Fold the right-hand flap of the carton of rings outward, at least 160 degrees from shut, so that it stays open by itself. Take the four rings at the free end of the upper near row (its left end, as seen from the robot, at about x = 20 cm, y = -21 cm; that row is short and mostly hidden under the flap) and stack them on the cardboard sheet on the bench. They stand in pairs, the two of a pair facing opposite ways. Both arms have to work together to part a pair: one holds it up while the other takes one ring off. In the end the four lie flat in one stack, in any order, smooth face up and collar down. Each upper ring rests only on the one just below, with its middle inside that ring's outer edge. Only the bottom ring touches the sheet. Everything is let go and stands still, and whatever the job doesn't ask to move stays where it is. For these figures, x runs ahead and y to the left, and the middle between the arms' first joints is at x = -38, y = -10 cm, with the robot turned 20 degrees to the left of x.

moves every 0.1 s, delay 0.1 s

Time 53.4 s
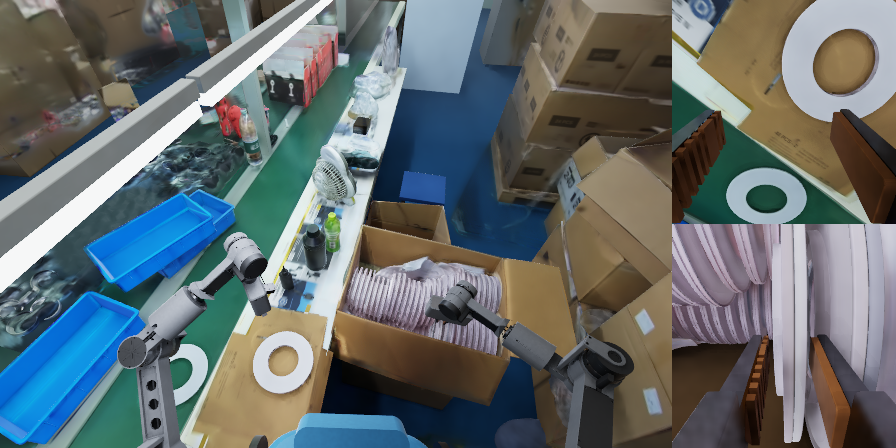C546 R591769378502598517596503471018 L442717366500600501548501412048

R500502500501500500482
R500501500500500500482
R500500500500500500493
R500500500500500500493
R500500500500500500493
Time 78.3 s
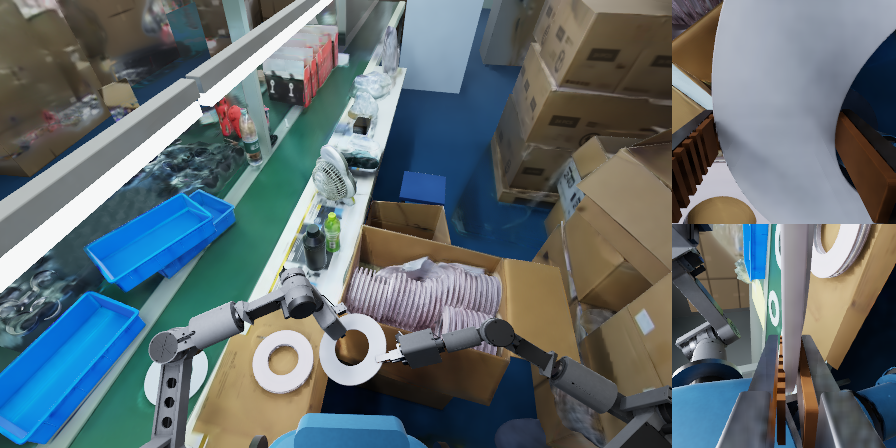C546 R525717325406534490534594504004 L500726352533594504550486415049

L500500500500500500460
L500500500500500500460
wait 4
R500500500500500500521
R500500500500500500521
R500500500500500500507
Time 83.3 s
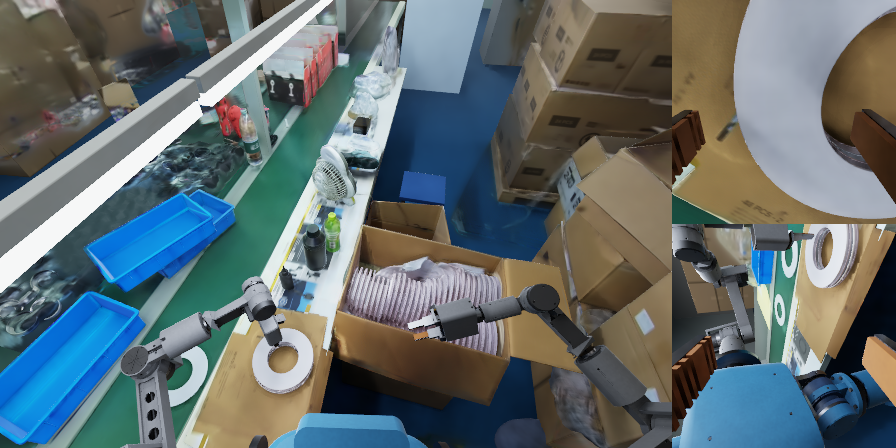C546 R548701337406534490534594503068 L444753361500600500551500414067

L497452506
L497453507500502500500
L497453507
L497454506500501500500
L498462505
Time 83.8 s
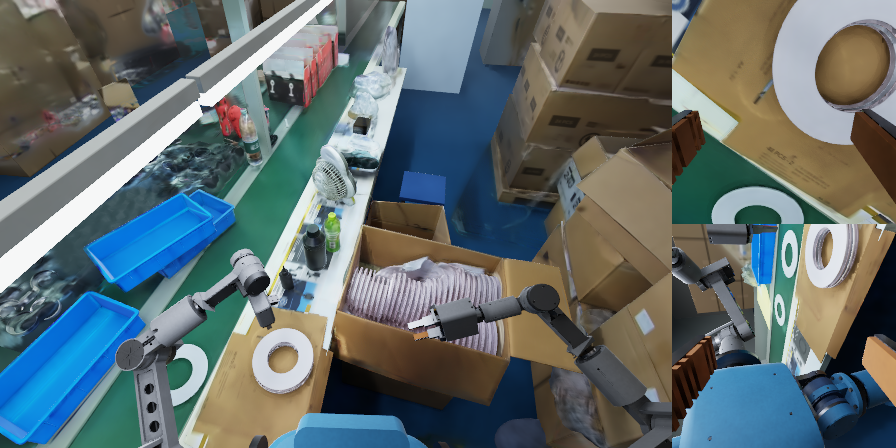C546 R548701337406534490534594503068 L442731364500600500549500413067

L498469504500501500500
L499484502
L501496501
hold
hold
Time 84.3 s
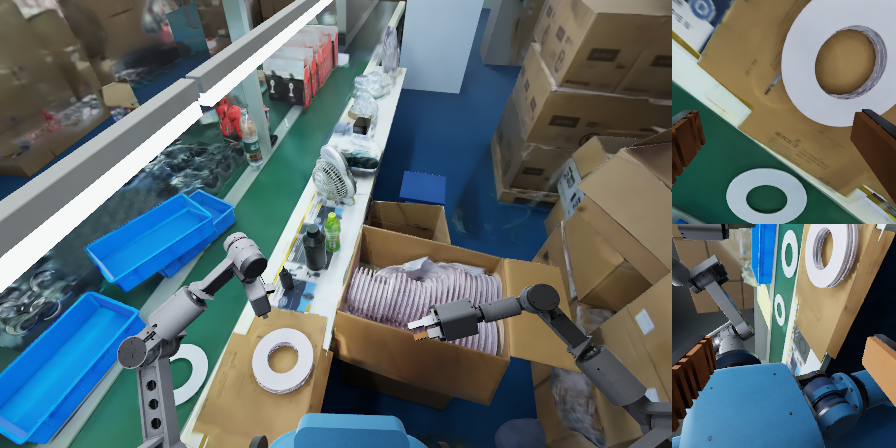C546 R548701337406534490534594503068 L442717366500600501548501412067

hold
hold
hold
hold
hold
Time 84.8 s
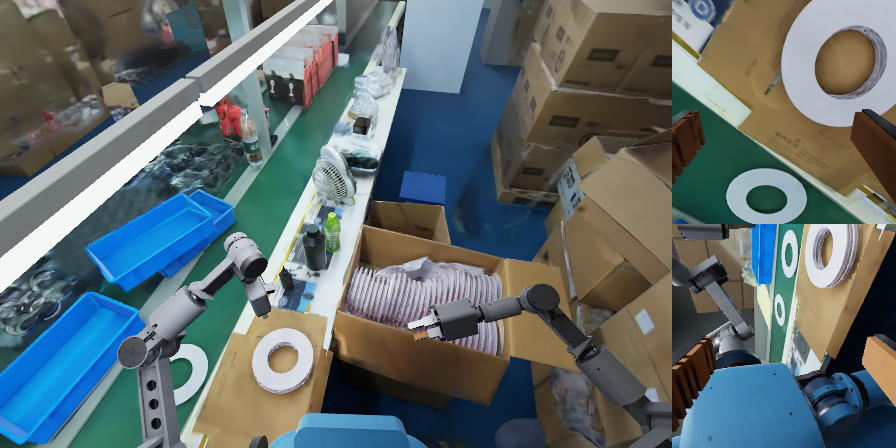C546 R548701337406534490534594503068 L442717366500600501548501412067

hold
hold
hold
hold
hold
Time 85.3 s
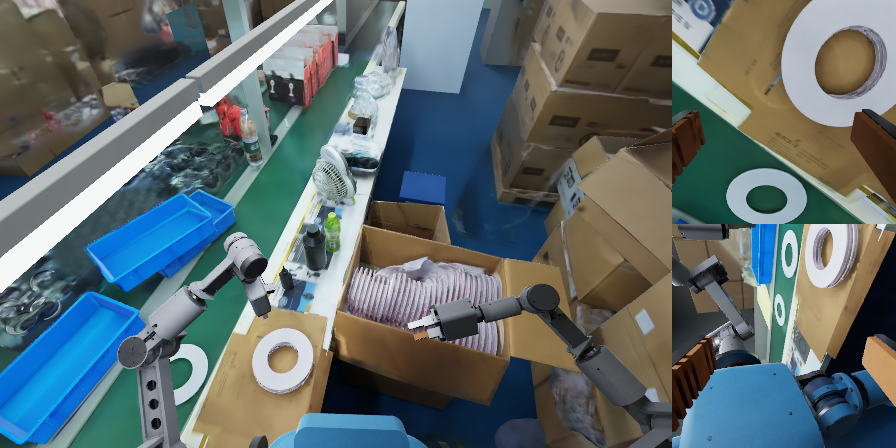C546 R548701337406534490534594503068 L442717366500600501548501412067

hold
hold
hold
hold
hold
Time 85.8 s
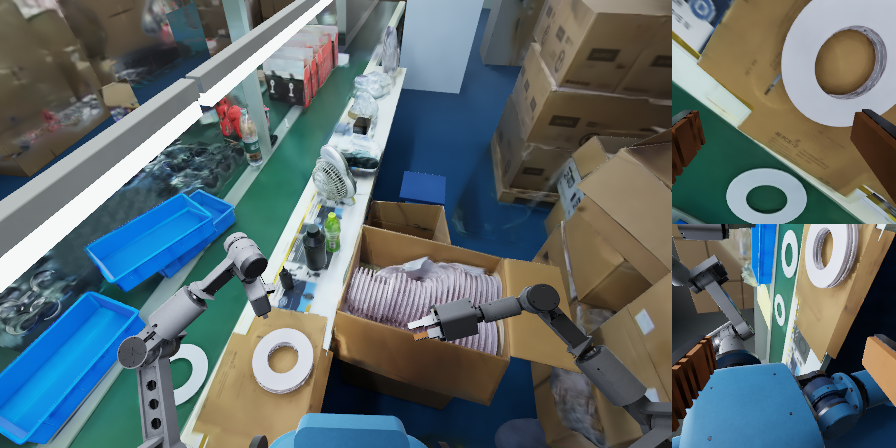C546 R548701337406534490534594503068 L442717366500600501548501412067

done
